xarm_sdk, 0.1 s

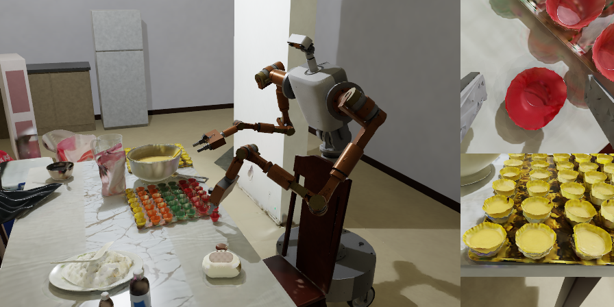R 431 -464 85, 93 -1 -36, -1 -100 2, 84. L 555 222 61, 32 -28 -90, -67 -74 -1, 50. Camera 1016 1677 857, -32 -88 -34, -94 34 0
right.set_servo_cartesian([431.5, -463.7, 85.2, 176.3, -68.9, 3.2])
right.set_gripper_position(850)
left.set_servo_cartesian([555.2, 221.9, 60.8, -179.3, -25.3, -42.7])
left.set_gripper_position(510)

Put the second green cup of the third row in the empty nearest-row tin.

right.set_servo_cartesian([430.7, -465.7, 84.3, 176.3, -68.9, 3.1])
right.set_gripper_position(844)
left.set_servo_cartesian([581.3, 188.1, 78.1, -180.1, -25.5, -42.3])
left.set_gripper_position(511)
